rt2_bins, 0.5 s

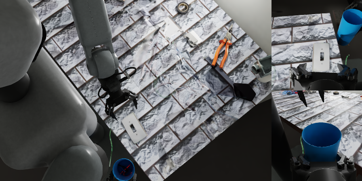R 40 -276 17, 58 57 -58, 70 -71 0, 79. L 180 -117 88, -7 -53 -84, -99 13 0, 89. Camera 106 -268 1149, 15 18 -97, 78 -63 0

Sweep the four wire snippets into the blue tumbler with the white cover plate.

0 128 128 203 128 128 128 146 128 128 128 128 128 128 0
